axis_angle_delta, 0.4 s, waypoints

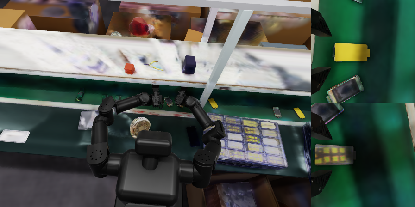R 624 -204 52, 45 -13 -88, -28 -96 -1, 63. L 587 2 69, 39 3 -92, 8 -100 0, 64. Camera -181 -17 1269, 54 2 -84, 7 -100 3

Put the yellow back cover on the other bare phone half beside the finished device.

done
